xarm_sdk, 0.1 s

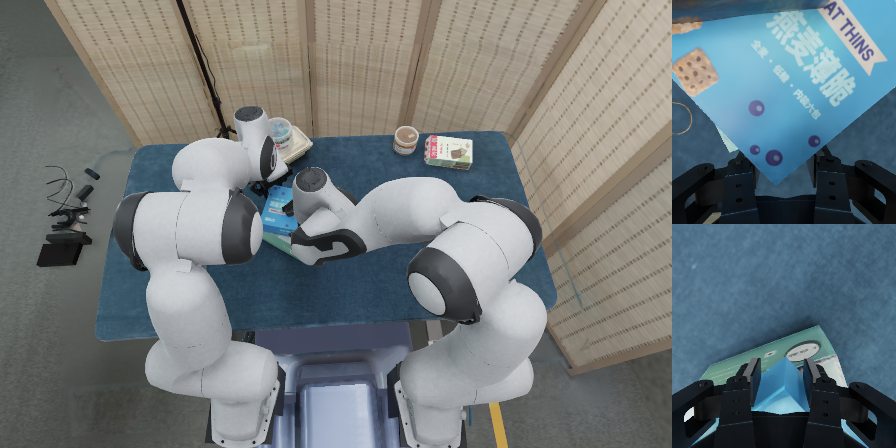R 401 87 118, 6 6 -100, -62 78 1, 34. L 551 213 117, -5 -5 -100, -62 79 -1, 34. Camera -101 9 1168, 46 0 -89, 2 -100 1
right.set_servo_cartesian([401.2, 86.9, 118.1, 179.7, 4.8, -141.7])
right.set_gripper_position(343)
left.set_servo_cartesian([550.8, 212.9, 117.0, -179.7, -4.0, -141.8])
left.set_gripper_position(342)

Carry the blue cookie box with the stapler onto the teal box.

right.set_servo_cartesian([410.9, 87.4, 118.0, 179.8, 6.3, -142.2])
right.set_gripper_position(624)
left.set_servo_cartesian([550.4, 216.1, 117.2, -180.1, -4.0, -141.8])
left.set_gripper_position(621)
